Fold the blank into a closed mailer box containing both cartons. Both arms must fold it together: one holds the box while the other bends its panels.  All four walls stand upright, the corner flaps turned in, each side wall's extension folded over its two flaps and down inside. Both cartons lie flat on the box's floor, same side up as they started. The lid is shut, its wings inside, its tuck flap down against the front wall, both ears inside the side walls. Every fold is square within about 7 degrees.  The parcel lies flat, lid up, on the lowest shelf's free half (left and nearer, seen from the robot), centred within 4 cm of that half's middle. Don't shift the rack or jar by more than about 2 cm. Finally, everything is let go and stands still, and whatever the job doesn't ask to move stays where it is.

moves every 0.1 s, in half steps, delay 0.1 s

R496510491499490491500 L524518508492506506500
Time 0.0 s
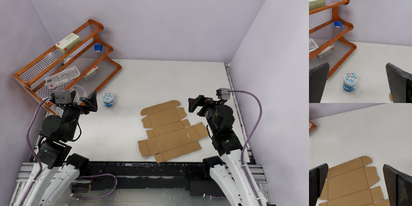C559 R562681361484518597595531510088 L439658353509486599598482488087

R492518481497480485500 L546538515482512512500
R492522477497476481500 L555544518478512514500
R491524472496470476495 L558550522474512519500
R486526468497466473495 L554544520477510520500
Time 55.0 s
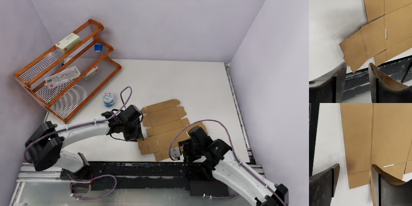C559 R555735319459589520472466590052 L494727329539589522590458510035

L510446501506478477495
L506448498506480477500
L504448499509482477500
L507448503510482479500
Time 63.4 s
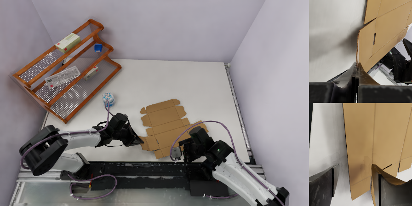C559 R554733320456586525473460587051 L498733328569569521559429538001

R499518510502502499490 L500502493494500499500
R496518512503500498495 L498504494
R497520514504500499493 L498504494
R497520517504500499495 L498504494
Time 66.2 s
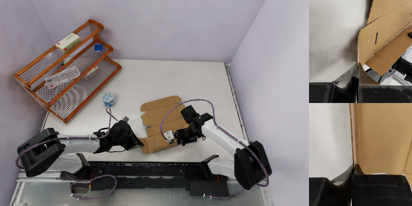C559 R551736328468594492470498595002 L498736326565569533565427523001

R503508491 L501494504506496498500
R503508491 L500494507504496499500
R503508491 L500494507504496499500
R503508491 L500494507504496499500
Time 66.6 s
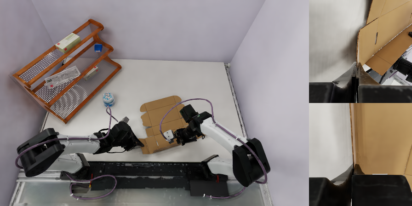C559 R551736328469594490469499595002 L498737325565568534565427522001

R503508491 L502494506504496499500
R502508492 L501494504
R502508492 L501496504
R502508492 L501496504
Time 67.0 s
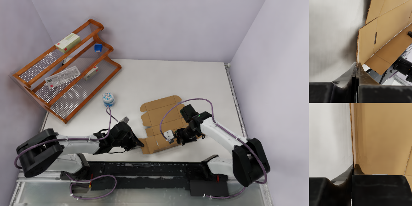C559 R551736328468594490469500595002 L498736325565568535565427521001

R502508492 L499498506
R503508491 L499500506
R502508492 L498500504
R503508491 L499500503
R501508497
R499508503
R499508503497502499517
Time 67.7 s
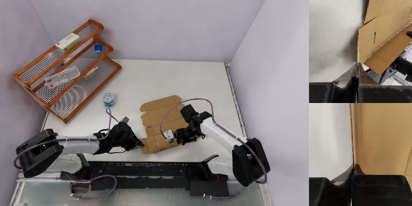C559 R551736328468594490469500595002 L498736325565567535565427521001

R499506503498502501517
R500506500500500500514
hold
R499502496
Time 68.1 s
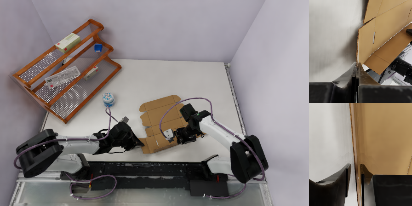C559 R551737329469594489470502595017 L498736326564568536564427523001

R499502496
R499502496
R499500496500500500517
R499500496500500500517
R499498498501500502513
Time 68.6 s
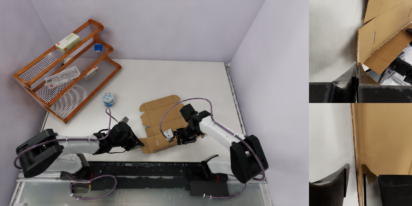C559 R552737329469594488470502595028 L498736326564568536564427523001

hold
hold
hold
R499472498
